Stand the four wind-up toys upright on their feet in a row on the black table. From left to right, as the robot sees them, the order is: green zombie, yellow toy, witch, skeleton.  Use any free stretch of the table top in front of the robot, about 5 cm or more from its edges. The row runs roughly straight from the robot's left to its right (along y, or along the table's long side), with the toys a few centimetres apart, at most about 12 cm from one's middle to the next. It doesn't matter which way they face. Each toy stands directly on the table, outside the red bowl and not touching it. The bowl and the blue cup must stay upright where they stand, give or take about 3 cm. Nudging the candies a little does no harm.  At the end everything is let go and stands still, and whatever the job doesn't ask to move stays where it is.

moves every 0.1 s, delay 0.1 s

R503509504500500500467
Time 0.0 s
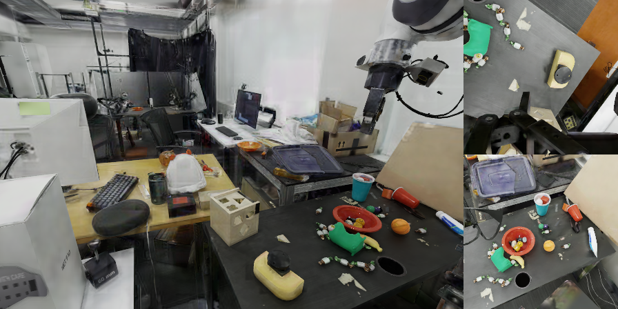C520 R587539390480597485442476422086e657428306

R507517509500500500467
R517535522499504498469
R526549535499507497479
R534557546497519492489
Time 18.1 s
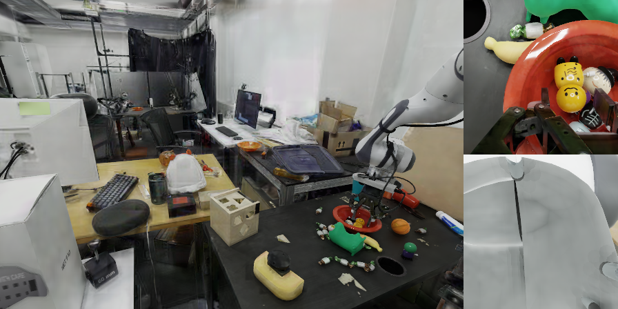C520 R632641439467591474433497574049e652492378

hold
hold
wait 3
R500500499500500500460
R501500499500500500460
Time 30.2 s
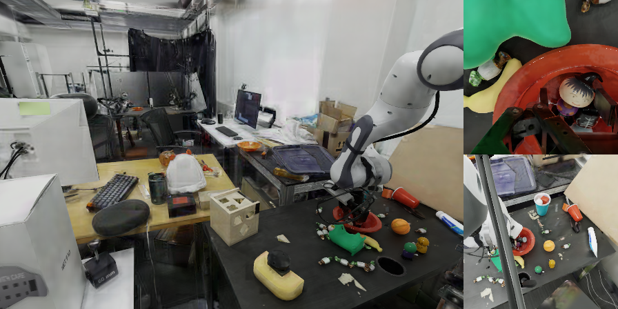C520 R624644441510599500479502598052e617490368

R499506507
R500506506
R500506505
R501506504
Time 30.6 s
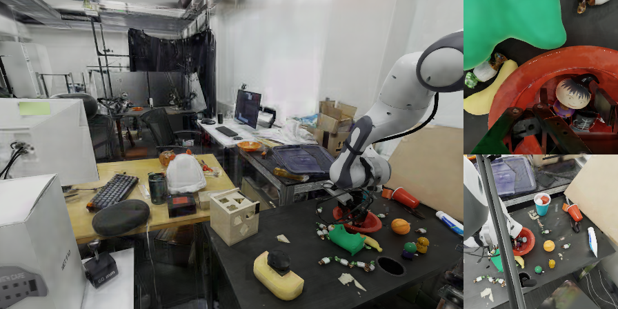C520 R623644442510599501479501598052e617491368

R501505503
R501503502
hold
hold
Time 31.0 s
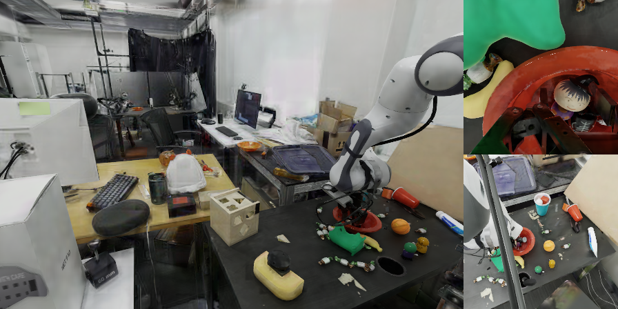C520 R624646442510599503479500598052e617492369

hold
hold
hold
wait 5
R500499499500500500460
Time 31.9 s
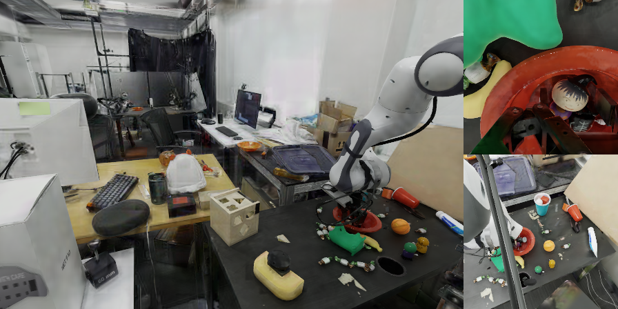C520 R624646443510599503479499598052e617492369

R500499499500500500460
R500499499500500500460
R500499499500500500461
R500499499500500500465
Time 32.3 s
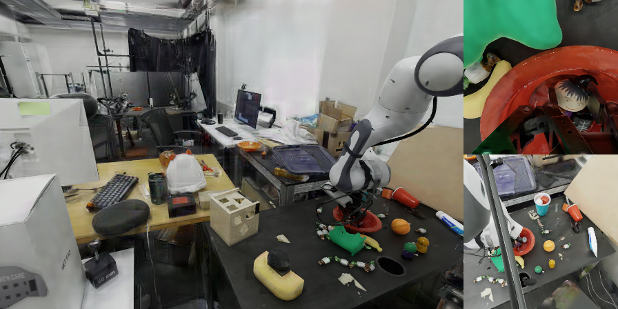C520 R624646443510599503479499598035e617492369

R500499499500500500465
R500491498500500500465
R499483498
R499465498
R498448497
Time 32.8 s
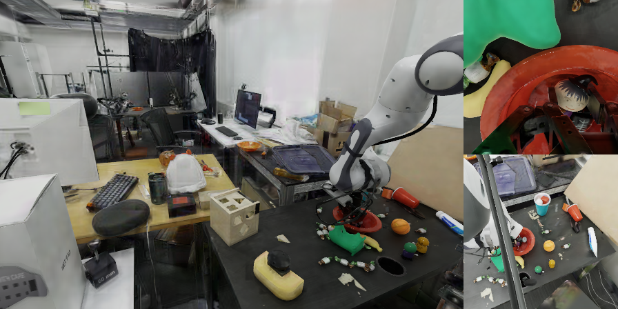C520 R623644443510599503479499598035e617491368

R499446495
R500450492
R502466488497499498490
R504481488496499498490
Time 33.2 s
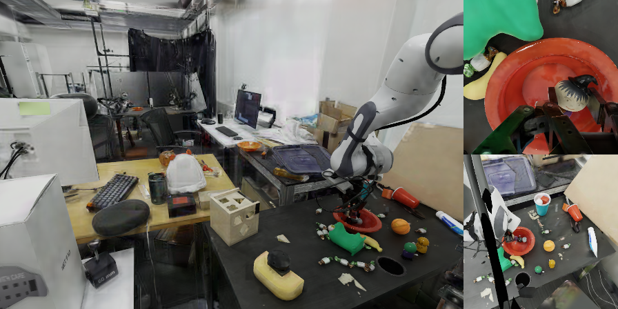C520 R622632445509599505480496598035e617482366

R505491489497499497490
R506496491497499497490
R505497493497498497490
R504496495498498497490
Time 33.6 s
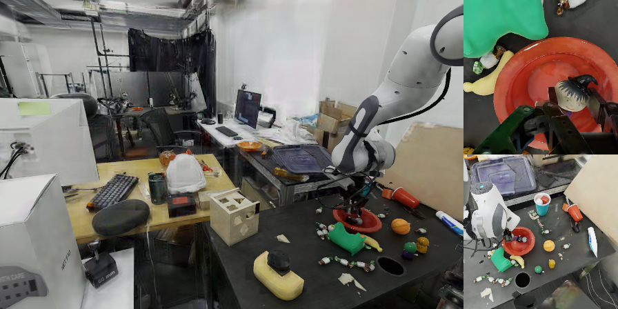C520 R622629443509600504480498598035e617479364

R503495497498498498490
R502496498
R501497498
R501498499
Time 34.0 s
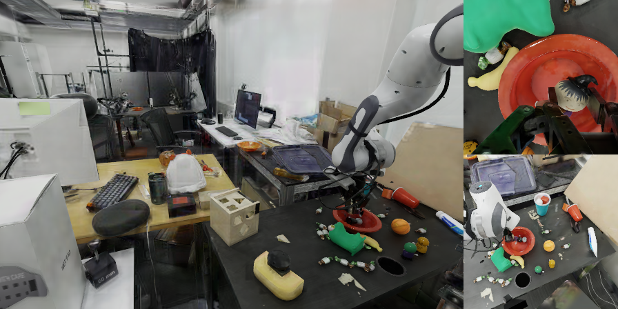C520 R623628443511599503478500598035e616478364

hold
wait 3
R503493499501501501490
R506484498
R520476493504502508490
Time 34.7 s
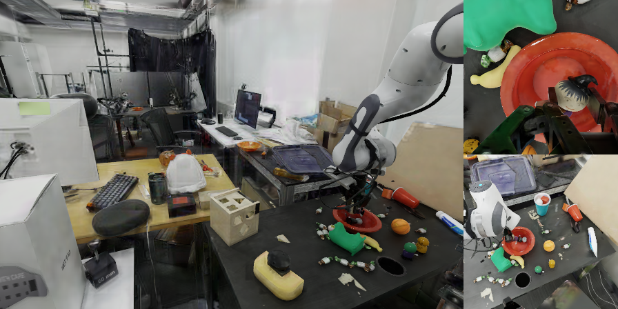C520 R623627442511599502478500598035e618477363

R532470489507503515490
R538472486510504520490
R541474485511504523490
R538477486511504521490
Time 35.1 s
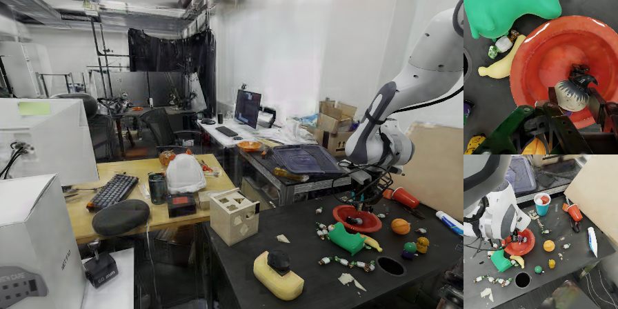C520 R631622439498600507482493598035e630469364

R534479488510504519490
R530484490510504518490
R528488491509504517490
R530492491509504517490
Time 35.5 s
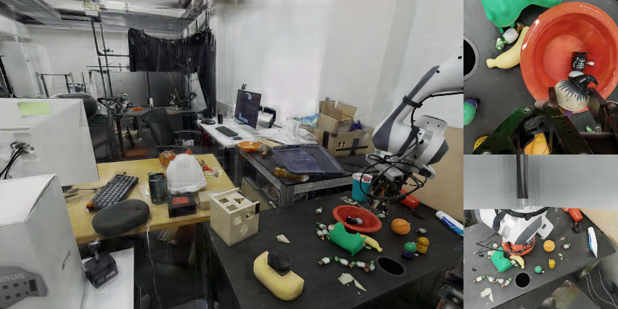C520 R641617435477596515489482598035e659462364

R533495491509505517490
R537499491510506520490
R541503490510507522490
R551508488511508530490e608543450
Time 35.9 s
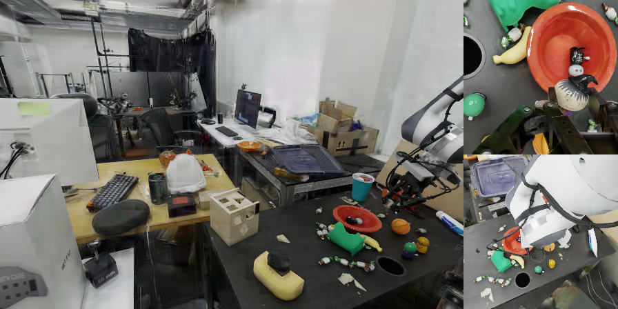C520 R650613430460589522495474596035e687463357

R558510486512508537490e602551441
R566518486513509544490
R572524490514510548490
R568539494513509546490
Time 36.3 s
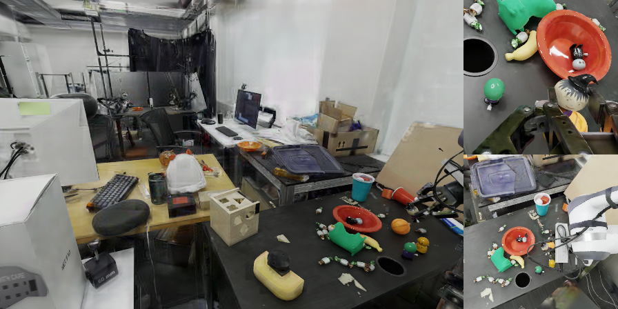C520 R667614420432567531511468594035e714474341

R562552497512508542490
R543560505509506530490
R528562511506504520490
R514555516504503511490
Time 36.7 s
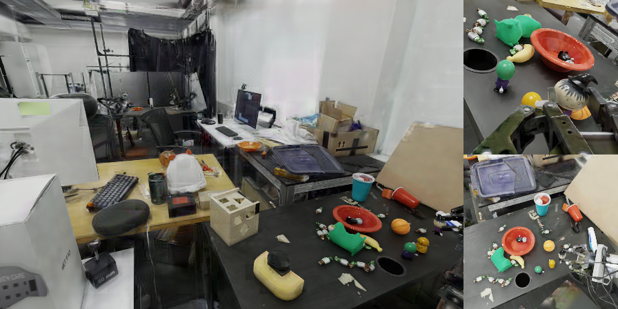C520 R685624413414532540529467590035e730497329

R508545518502502505490
R506535516e491538518
R507528513e491527518
R507521510
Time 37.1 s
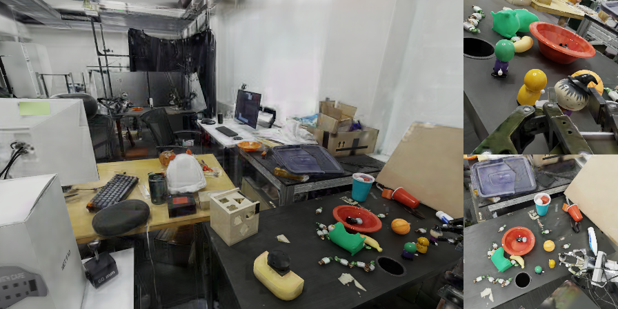C520 R686634415412525541532467589035e730513329

R507516510
R507513509500503500490
R507512508500504501490
R506512507500504501490
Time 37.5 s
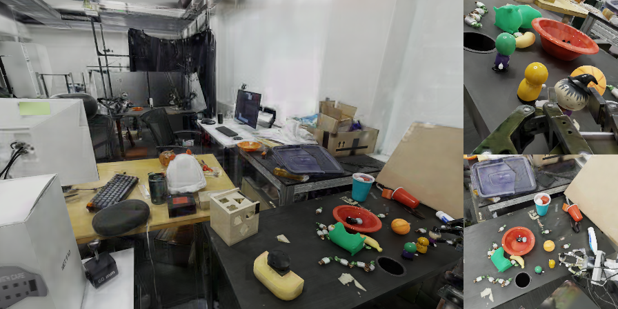C520 R686636415412526540530467589035e729514332

R504511506500503501490
R502508505
R501504504
R500501502
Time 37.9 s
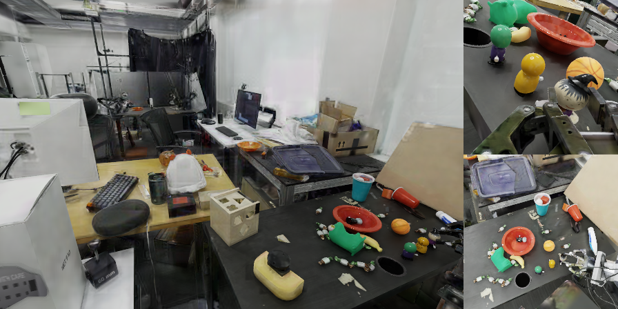C520 R688639417413525542533468588035e729517333

hold
R500498499
R500498499
R500498498
R500498498
R500498499
R500498499
R500498499
R500498499
R500498499500500500519
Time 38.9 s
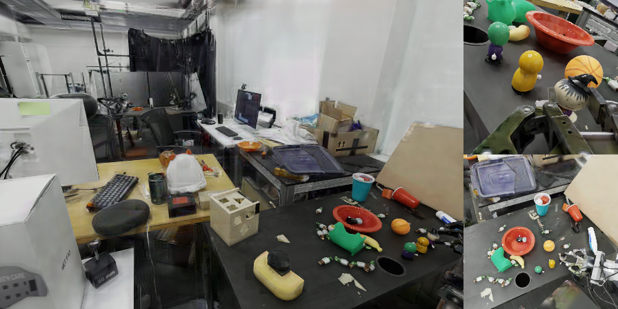C520 R688639417413525542534467588035e728518333

R500498499500500500519
R500498499500500500519
R500498499500500500513
R503489497
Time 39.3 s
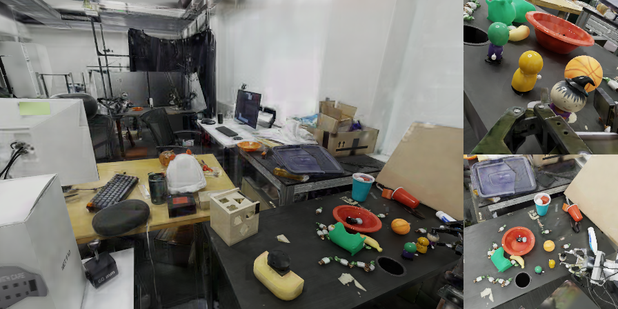C520 R688639417413525542533467588052e728517333

R507480495501500499500
R506462496506498494500
R504448498511496489500e503440493
R494447503521492479500e499432495
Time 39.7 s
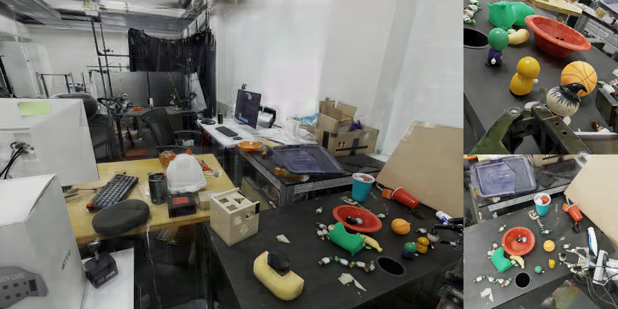C520 R689634417413525542532463587054e729512332

R485454506527488471500
R476465507531485465500
R472472507532482464500
R471478507533480464500
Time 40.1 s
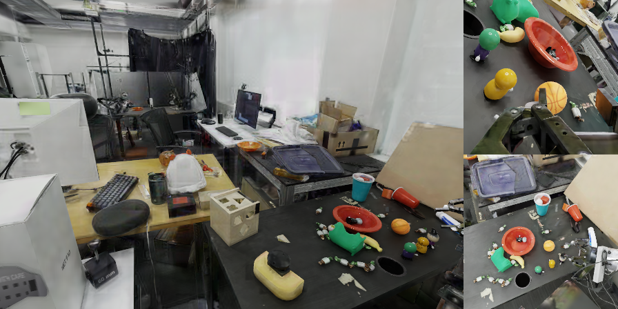C520 R686620421416536541508434575054e728496332

R474481508533478464500
R475485509532476464500
R476487510532474464500e486470506
R476489512531472465500e485474510
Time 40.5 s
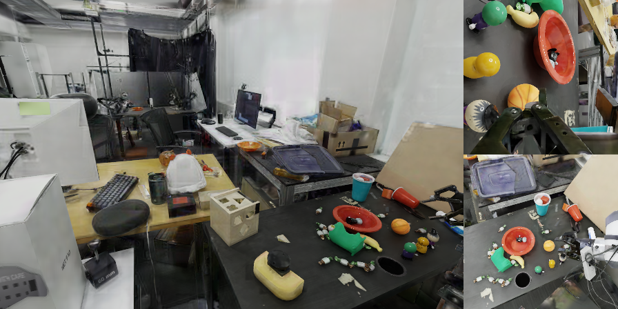C520 R677615424422550538469417547054e725485333

R476492514530470465500
R476495517529468465500
R475496519529467465500
R476497521528465466500
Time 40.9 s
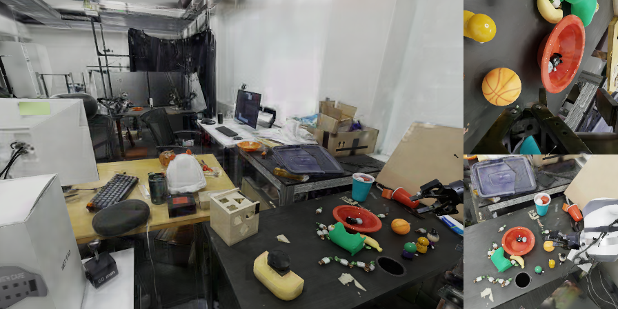C520 R668613427430563533435424507054e721480337

R476498522527464467500
R477499524526462468500
R477500525525461468500
R479503525524460469500
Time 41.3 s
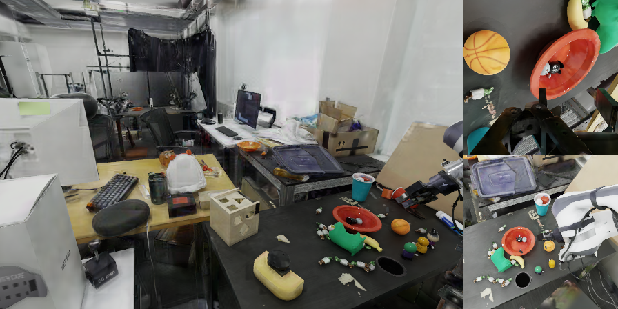C520 R658614432440575527422450463054e713477345

R480505525523459469500
R480506526521458471500
R481507529520457472500
R481510531519455473500
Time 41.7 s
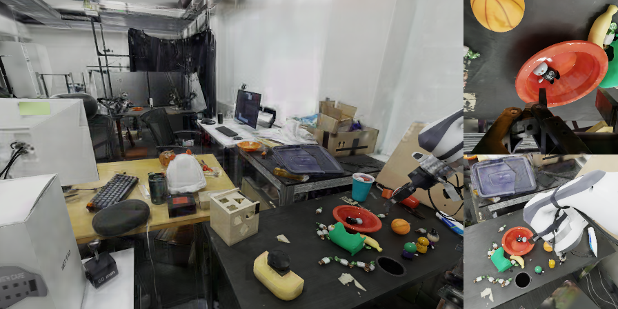C520 R650617435452586519437482425054e701474356

R481513532518454474500
R480522531515457477500
R479530530513461480500
R483534527510471486500
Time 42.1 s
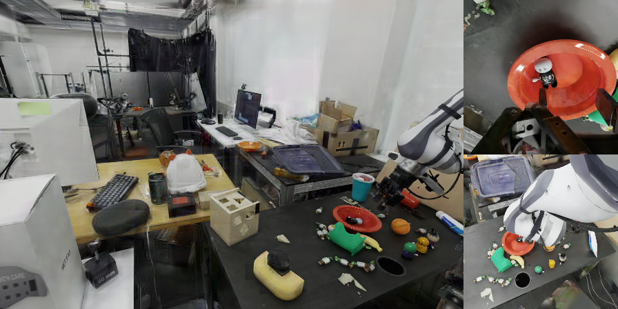C520 R643622439467593513475505403054e685473365

R486536524507480491500
R491530519505489496500
R495522517504494498500
R497514515504496500500
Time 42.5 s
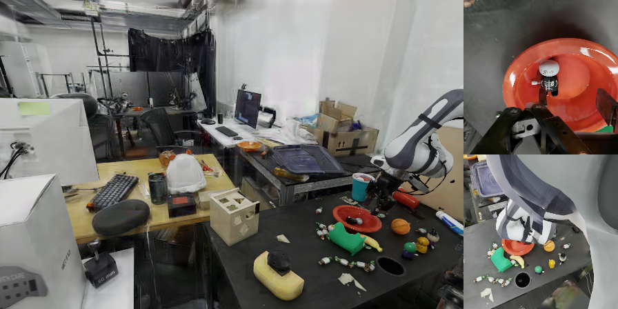C520 R640629442474596511494510401054e675477371

R496509514504497500500
R495506513504498501500
R494506512504498501500
R494506511503499501500
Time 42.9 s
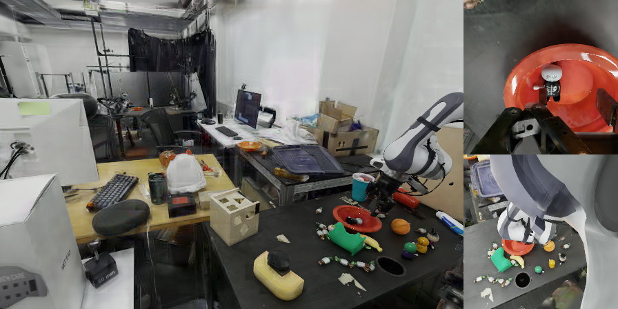C520 R641630443475596512497511401054e675479372

R494505508
R495503505
R496500503
R498498501
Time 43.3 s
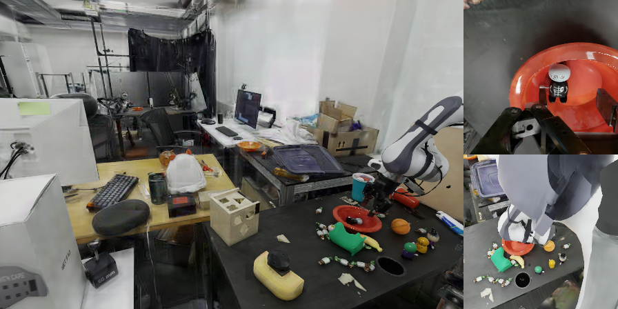C520 R639632446474596513497513401054e676481373

R500498500
R501498499
R501498498
R501498498
R501498498
R501498498
R501498498
R501498498
R501498498
R500502499500500500489
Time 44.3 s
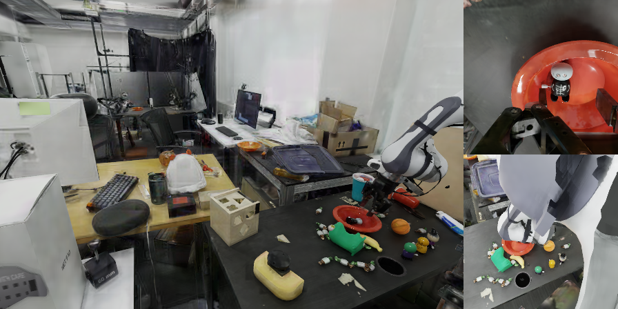C520 R639632446474595514497514401054e676482373

R499507499500500500489
R496518501501499499491
R494530503
R493536505
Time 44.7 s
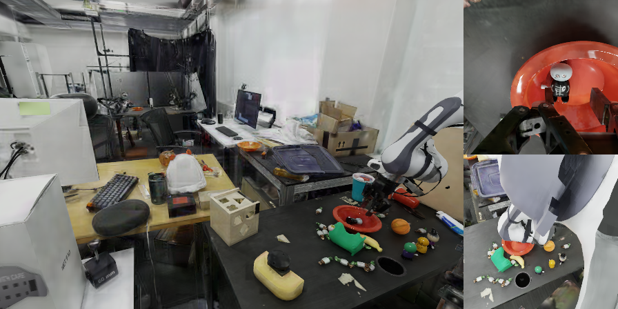C520 R639633446473595514497514401042e676483373

R492539508
R494534509
R495528510502499498500
R498521509502499498500
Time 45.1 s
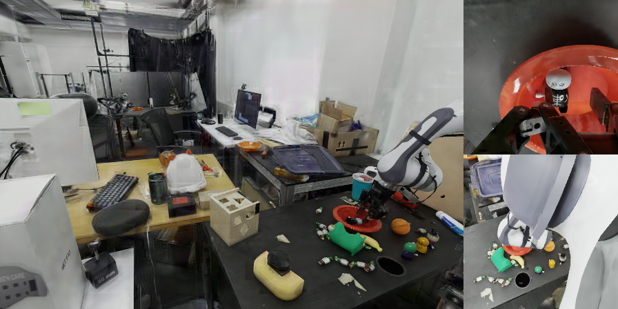C520 R637641446473595514497513401042e674489375

R499515507502499498500
R500511504
R501510502
R500511502
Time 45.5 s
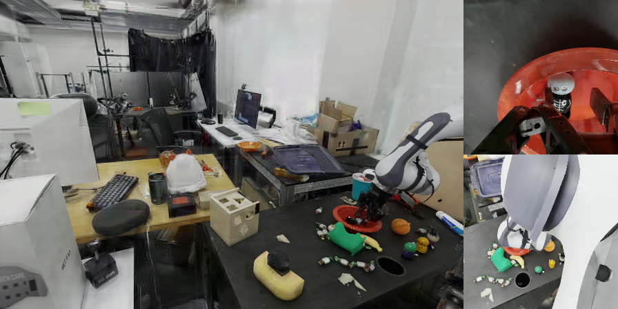C520 R636643446473595514497514401042e674492376

R500513502
R500512502
R500511503
R500510504
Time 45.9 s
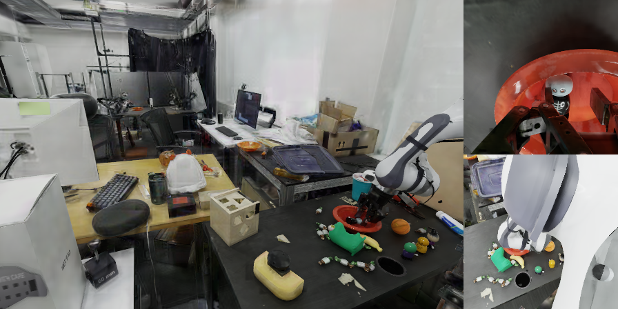C520 R636644446473595514497514401042e674492376

R500509504
R500509504
R500509504
R500509503
R500507502
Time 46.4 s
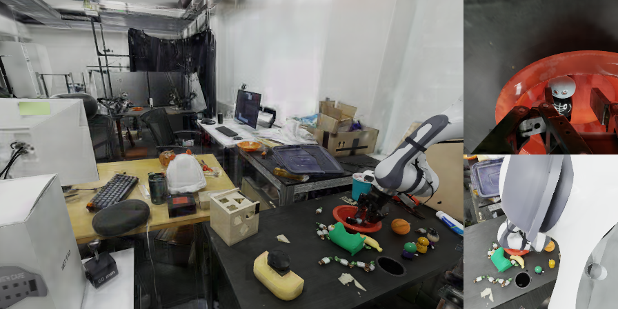C520 R636645446474595515498515401042e673493377

R500504500
hold
hold
R501497501
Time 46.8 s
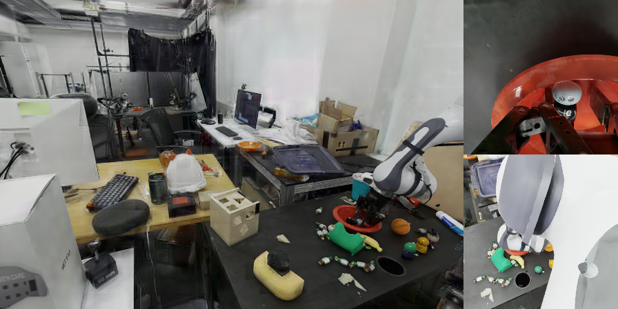C520 R636647446475596515499515401042e672495377

R501497500
R500498500
R500498499
R500498499
R500498499
R500498499
R500498499
R500498499499500500460
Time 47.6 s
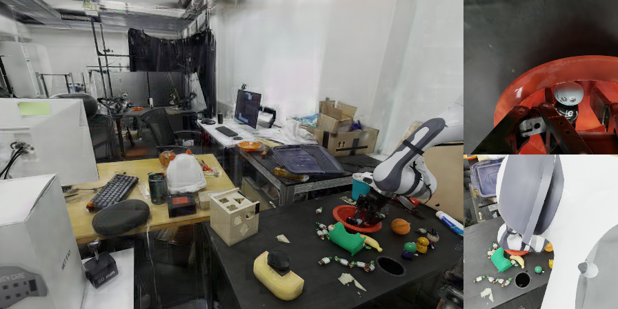C520 R636647447475596515499515401042e672495377

R500497499499500500460
R500498499499500500460
R500498499499500500469
R500498498499500500469
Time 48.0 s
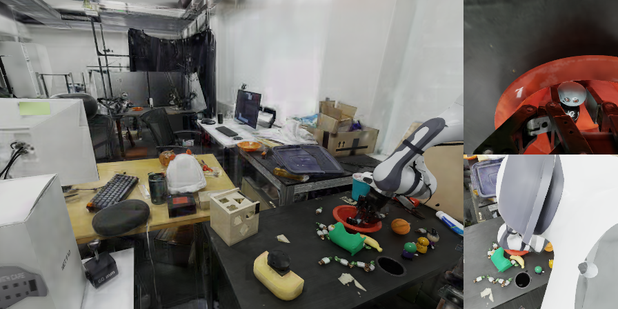C520 R636647447475596515499515401031e672495377

R500498498499500500469
R501491497
R501484496
R503466495
R504451493
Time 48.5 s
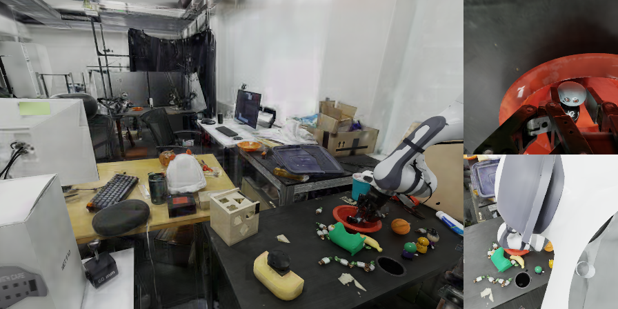C520 R636645448475596516499516401031e672492377

R504449492
R504454490
R503470489
R501485489
